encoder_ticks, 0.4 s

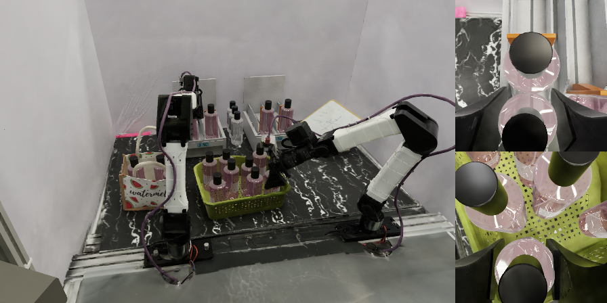R joints 50 74 37 0 -18 -13, 188 -11 101, 25 78 -58, 95 -31 0, 51. L joints -10 115 96 -14 -11 -6, 560 230 179, 85 4 -53, 4 -100 0, 50. Camera -653 264 776, 83 -14 -54, -16 -99 0
2617,2890,2469,2047,1845,1901,51,1929,3356,3142,1884,1923,1978,50

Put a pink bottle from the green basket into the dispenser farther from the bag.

2618,2891,2454,2061,1850,1909,9,1929,3357,3144,1887,1923,1979,8
